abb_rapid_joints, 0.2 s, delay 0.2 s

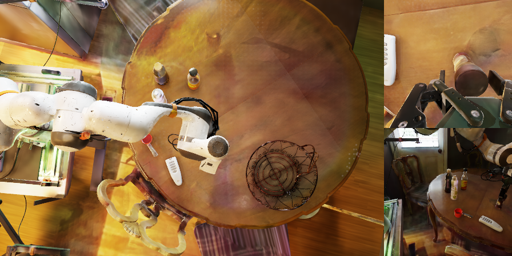R joints 4 53 -11 -71 9 124 51, 754 -51 99, -1 0 -100, 86 51 -1, 75. Camera 676 -109 1444, -1 12 -99, 100 9 0
MoveAbsJ [4.0,53.4,-11.4,-70.6,9.1,123.9,51.4], vmax, fine, tool0;
g_MoveTo 74.8;

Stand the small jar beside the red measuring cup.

MoveAbsJ [3.9,53.7,-11.4,-69.9,9.3,123.8,51.3], vmax, fine, tool0;
g_MoveTo 15.7;
